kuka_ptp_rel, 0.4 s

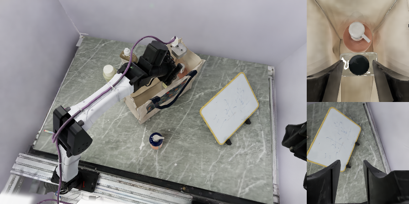R joints -13 66 93 -56 1 0, 290 -374 384, 85 -21 -48, -24 -97 0, 43. L joints -30 127 118 -28 7 6, 514 -14 187, 63 -51 -59, -64 -77 -1, 54. Camera 127 -34 811, 35 10 -93, 22 -98 -2

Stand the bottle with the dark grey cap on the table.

R: GRIP(43.8)
L: PTP_REL {A1 0.06, A2 0.08, A3 0.15, A4 -0.08, A5 0.05, A6 0.04}
L: GRIP(53.7)
